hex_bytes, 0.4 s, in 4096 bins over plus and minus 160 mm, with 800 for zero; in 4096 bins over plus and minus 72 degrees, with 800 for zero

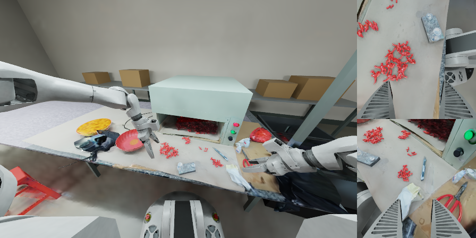R 383 496 346, -33 82 46, 81 0 58, 72. L -151 496 468, 29 96 -2, -6 0 -100, 119. Base. Camera 594, 0 50 87, 100 0 0

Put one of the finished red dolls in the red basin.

80080080080080080067680080080080080080002D8FC7DE7FB
